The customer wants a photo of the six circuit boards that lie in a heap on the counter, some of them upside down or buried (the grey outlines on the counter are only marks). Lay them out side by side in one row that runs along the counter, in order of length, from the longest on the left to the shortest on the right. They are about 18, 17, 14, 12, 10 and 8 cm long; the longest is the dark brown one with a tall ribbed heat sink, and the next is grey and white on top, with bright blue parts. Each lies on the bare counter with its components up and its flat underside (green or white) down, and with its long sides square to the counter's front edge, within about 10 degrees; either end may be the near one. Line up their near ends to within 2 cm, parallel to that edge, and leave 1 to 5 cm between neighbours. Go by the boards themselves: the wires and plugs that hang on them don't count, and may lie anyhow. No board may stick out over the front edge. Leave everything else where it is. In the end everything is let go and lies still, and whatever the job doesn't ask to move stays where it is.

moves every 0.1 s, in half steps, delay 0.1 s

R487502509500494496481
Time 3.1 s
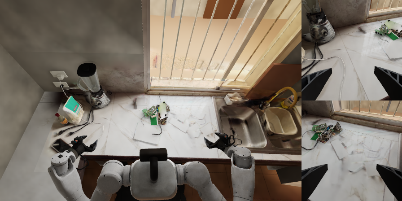C557 R605764348464559572591504542089e605730227 L403762340528559576594499465090e421763234

R473506517500486491481
R446512534500474484489
R429516546500466479500
R404520557499456473500
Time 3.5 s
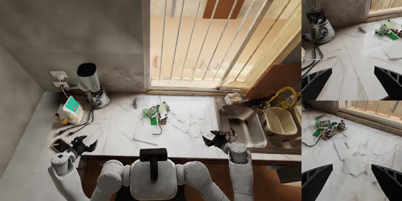C557 R599766353461562568585497552071e610729233 L403762340528559576594499465090e421763234

R394522565499450469500
R386524567497446470500
R389526568497446470500
R392526569498448467500
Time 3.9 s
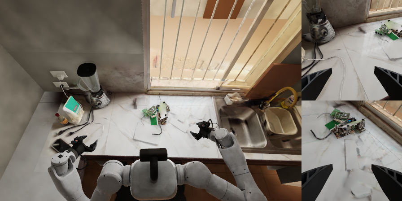C557 R576771368454573550556480580071e625723261 L403762340528559576594499465090e421763234

R392526569498448467500
R390524570499448469500
R391524571499448469500
R391526571498448467500
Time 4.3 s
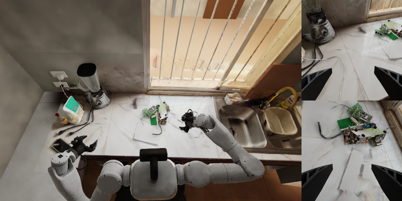C557 R558775380457583535524473593071e628718292 L403762340528559576594499465090e421763234

R391526571498448467500
R391528571499448469500
R394528572499450469500
R395528571498450467500
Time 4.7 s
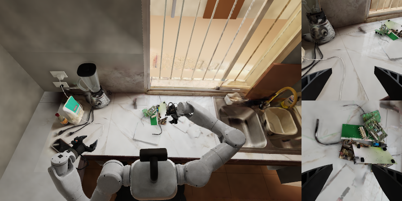C557 R537781394467592520482473595071e612713326 L403762340528559576594499465090e421763234

R395528574498450467500
R396528576498452467500
R396530573500452466500
R409534564500458470500
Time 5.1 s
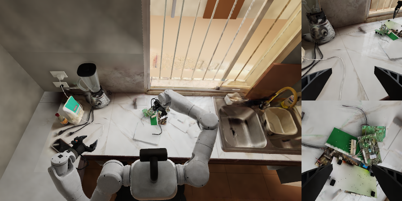C557 R514787411487599508440485579071e578711348 L403762340528559576594499465090e421763234

R422538554498466476500
R459546534499484487500
R484550516502496495500
R504532507
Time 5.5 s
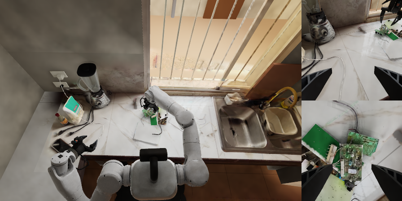C557 R503794418496600507428492569071e554715352 L403762340528559576594499465090e421763234

R500512500
hold
hold
R502522504
R506544506502500504500
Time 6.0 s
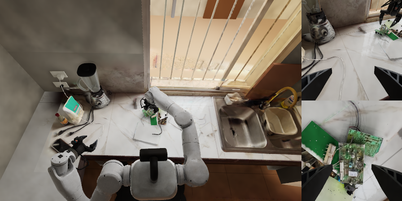C557 R504798419496600507428492569071e553718352 L403762340528559576594499465090e421763234

R507548505
R506540503
R502522504500500500460
R500510500500500500460
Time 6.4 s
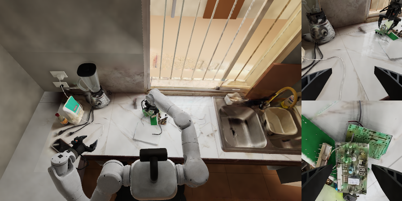C557 R504805419495600508428491569064e553721352 L403762340528559576594499465090e421763234

R500504500500500500467
R500504500499500498470
R502504499499500498470
R501504497500500500470
